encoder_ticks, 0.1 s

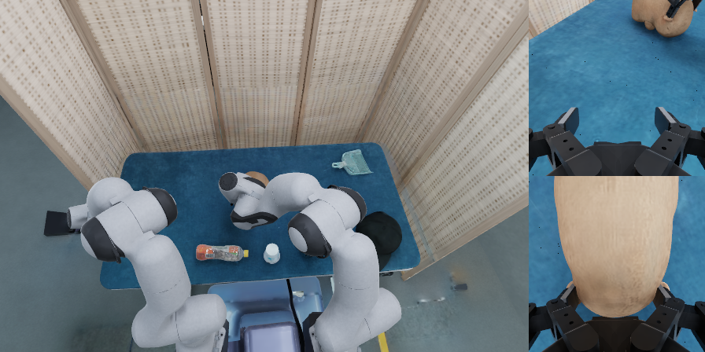R joints 23 30 15 -116 -39 147 46, 514 107 79, 25 -10 -96, -40 -92 0, 81. L joints 11 25 34 -125 -70 109 102, 467 486 121, 45 -62 -65, -81 -59 0, 85. Camera -111 25 1256, 55 -1 -84, 0 -100 1
2307,2386,2213,734,1606,3717,2568,81,2176,2332,2438,621,1253,3283,3205,85

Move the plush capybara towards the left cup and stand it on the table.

2276,2292,2258,722,1685,3644,2492,41,2176,2332,2438,621,1253,3283,3205,85
